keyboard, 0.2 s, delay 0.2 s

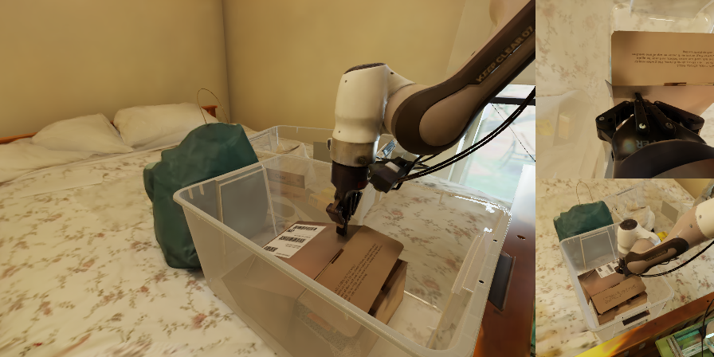R 168 359 491, -1 100 -2, -66 -2 -75, 1. Camera 441, 0 42 91, 100 1 0

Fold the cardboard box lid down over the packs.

> x1
